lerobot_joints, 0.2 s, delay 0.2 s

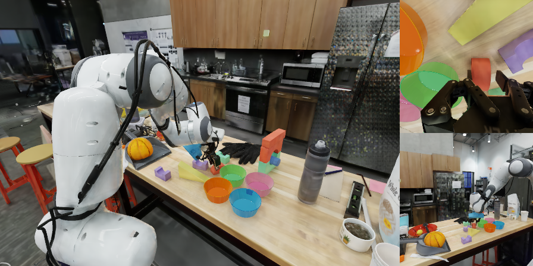R joints 11 14 -9 -127 -18 152 54, 597 9 39, 20 -15 -97, 60 80 0, 50. Camera -128 -323 611, 78 44 -44, 47 -88 -4
{"j1.pos": 10.9, "j2.pos": 13.9, "j3.pos": -8.6, "j4.pos": -127.4, "j5.pos": -17.6, "j6.pos": 152.2, "j7.pos": 53.8, "grip.pos": 57}

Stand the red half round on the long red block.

{"j1.pos": 10.8, "j2.pos": 16.0, "j3.pos": -9.1, "j4.pos": -128.1, "j5.pos": -18.9, "j6.pos": 155.2, "j7.pos": 55.5, "grip.pos": 11}
